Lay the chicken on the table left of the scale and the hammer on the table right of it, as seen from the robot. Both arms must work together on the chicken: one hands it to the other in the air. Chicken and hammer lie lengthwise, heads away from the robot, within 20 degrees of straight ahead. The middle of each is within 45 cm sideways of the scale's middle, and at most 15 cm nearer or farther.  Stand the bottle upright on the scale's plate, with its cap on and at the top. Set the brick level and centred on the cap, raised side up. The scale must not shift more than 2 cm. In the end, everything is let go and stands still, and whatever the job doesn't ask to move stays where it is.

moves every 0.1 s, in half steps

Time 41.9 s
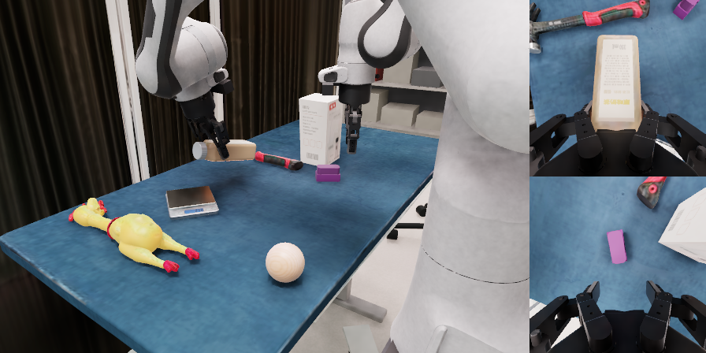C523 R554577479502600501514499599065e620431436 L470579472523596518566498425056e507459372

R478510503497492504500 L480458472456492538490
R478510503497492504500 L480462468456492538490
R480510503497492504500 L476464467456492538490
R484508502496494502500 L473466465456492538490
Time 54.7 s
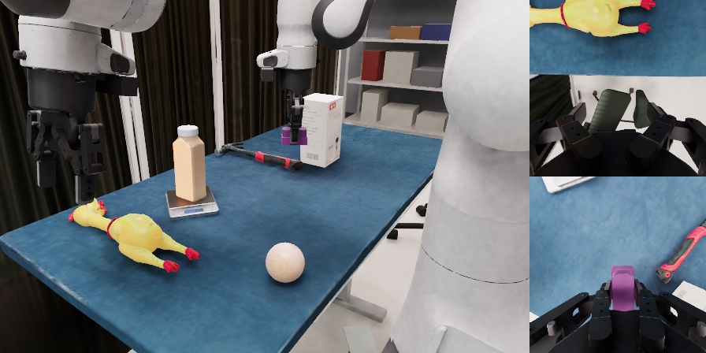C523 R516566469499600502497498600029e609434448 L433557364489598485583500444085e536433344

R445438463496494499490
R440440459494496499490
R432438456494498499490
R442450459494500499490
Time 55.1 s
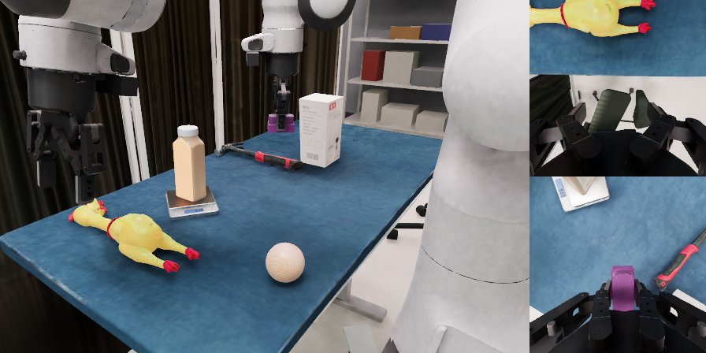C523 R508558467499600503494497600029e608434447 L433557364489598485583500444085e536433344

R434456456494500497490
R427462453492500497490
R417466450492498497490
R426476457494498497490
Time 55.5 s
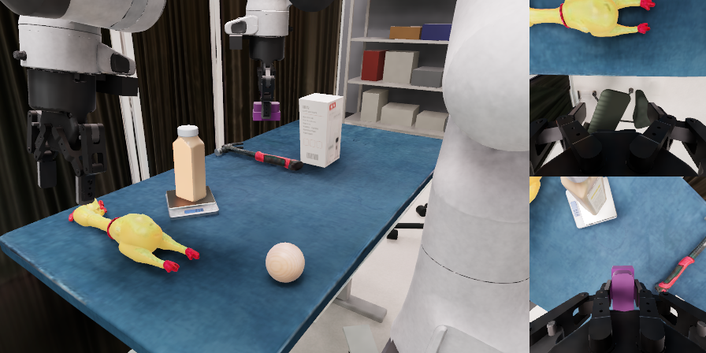C523 R499550462498600502494498600029e606435447 L434557363490598485583500444085e536433344

R420482460493498495490
R416484460495498495490
R406482458495498495490
R419488462496498497490
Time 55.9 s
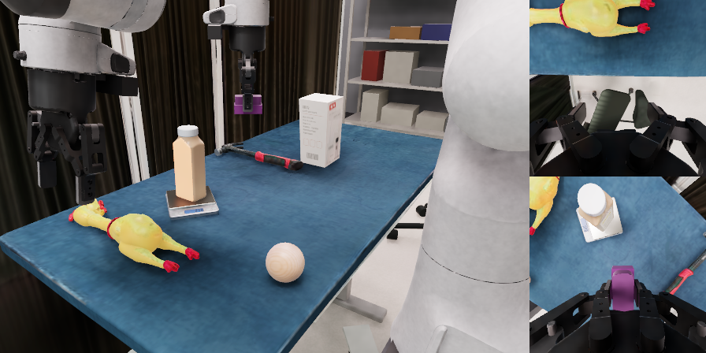C523 R489545457498600502493498600029e601437451 L434557363490598485583500444085e536433344

R416488460496498497490
R415488463495498495490
R408484459497498494490
R419488466497498494490
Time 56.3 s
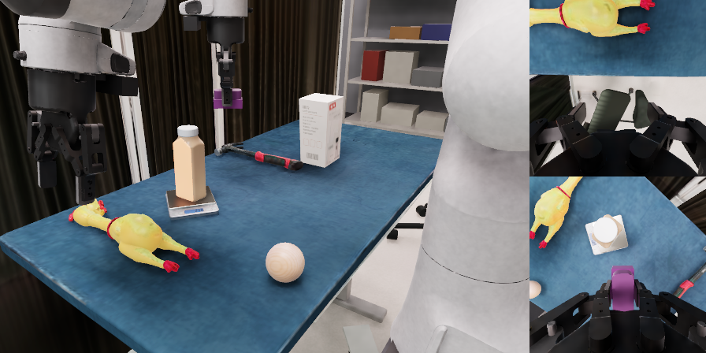C523 R478541452498600501492499600029e594441455 L434557363490598485583500444085e536433344

R413494465498498496490
R413498465498498496490
R413500465
R419504466497498494490
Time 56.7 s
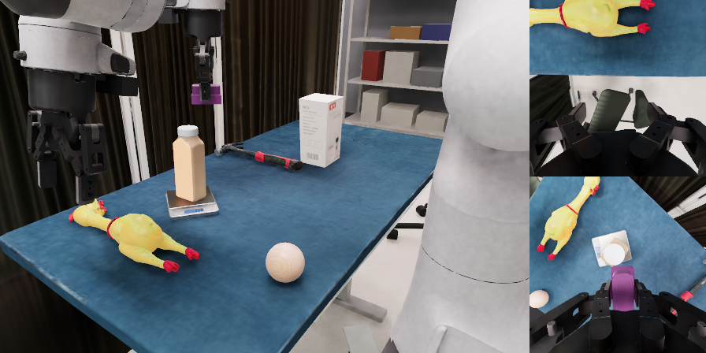C523 R468538448498600501491499600029e586447456 L434557363490598485583500444085e536433344

R432518470497498494490
R445532477
R457538481
R468538484
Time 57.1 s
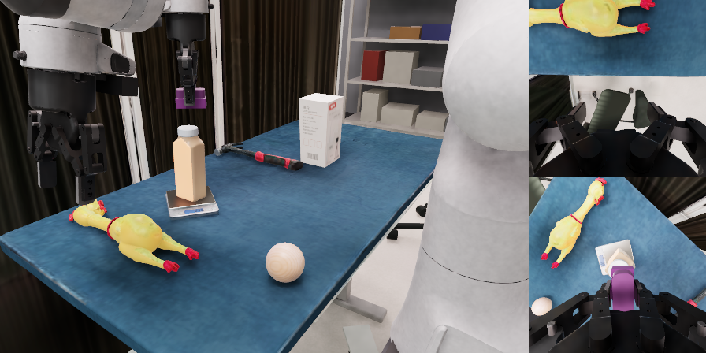C523 R461541446498600499490500600029e579452457 L434557363490598485583500444085e536433344

R474532485
R478524487
R482522488
R486524488
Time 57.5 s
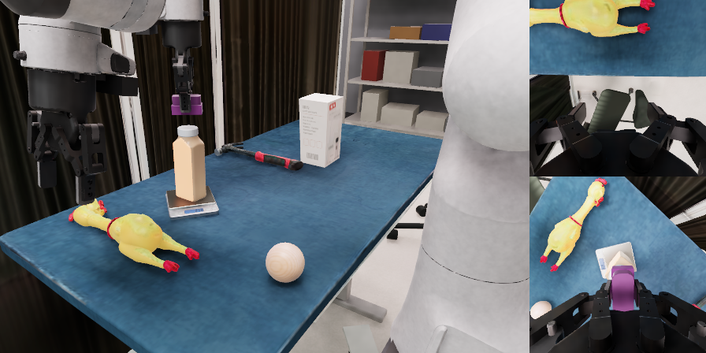C523 R459544446499600499490501600029e577455458 L434557363490598485583500444085e536433344

R491526489
R491528489
R491522489
R489518489
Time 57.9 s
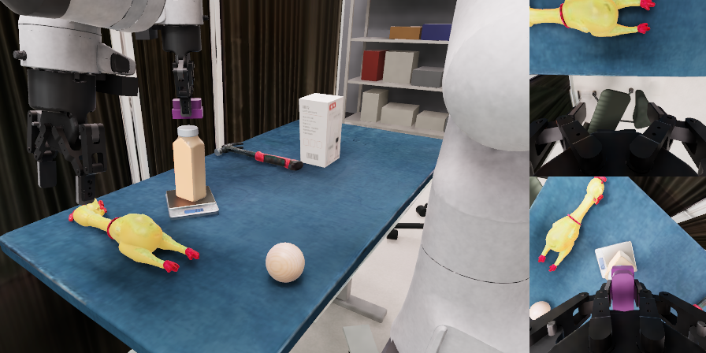C523 R459545446500600499490501600029e576456458 L434557363490598485583500444085e536433344

R489514489
R489512489
R489512489
R489512489
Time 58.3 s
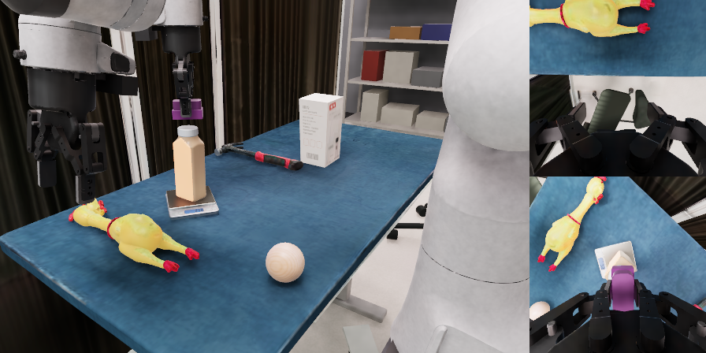C523 R459546445500600499490501600029e576456458 L434557363490598485583500444085e536433344

R489512489
R491508493
R494504497
hold
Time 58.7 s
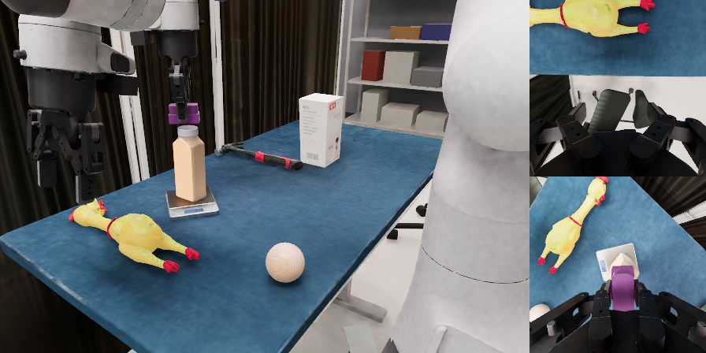C523 R457548444500600500490500599029e574457457 L434557363490598485583500444085e536433344

R502496504
R504496503
R506496501
R506498501
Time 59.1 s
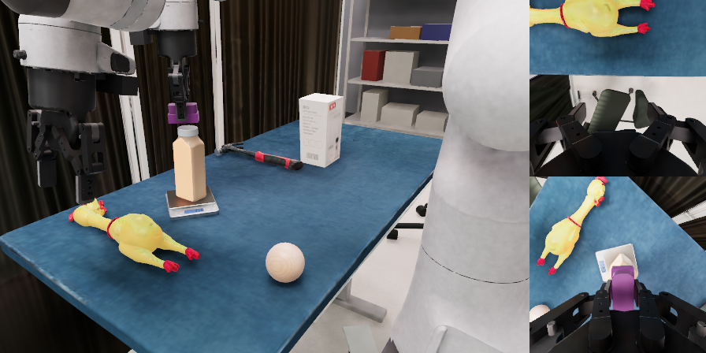C523 R457547444500600500490500600029e574458457 L434557363490598485583500444085e536433344

R506498499
R504498499
R504498499
R504498499
R504498499
R504504499
R504510501
R504512501
R504518501
R506522501
R504522501
R502520502
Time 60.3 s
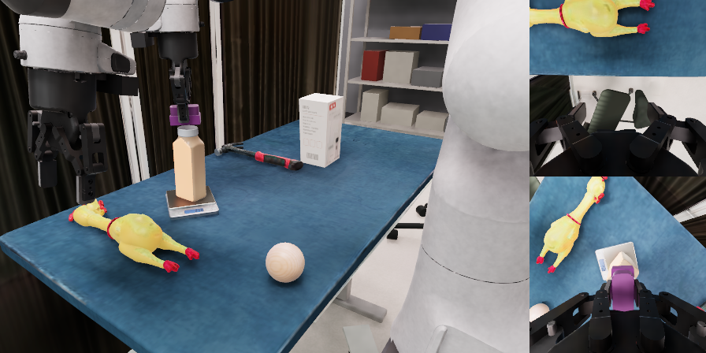C523 R458548444501600500490500600029e574458457 L434557363490598485583500444085e536433344

R500516502
R498514502
R498512502
R496512502
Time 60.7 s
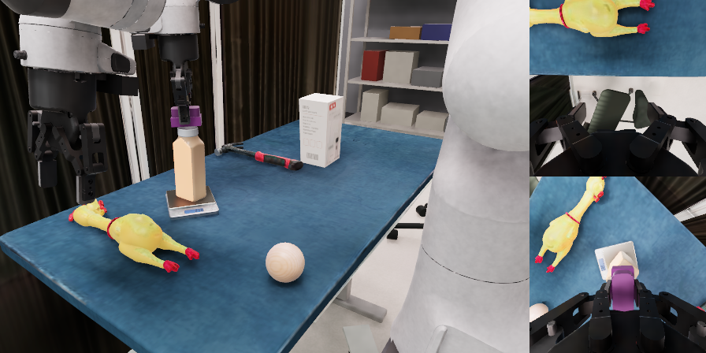C523 R458549444501600500490500599029e574458457 L434557363490598485583500444085e536433344

R496508502
R498506500
hold
hold
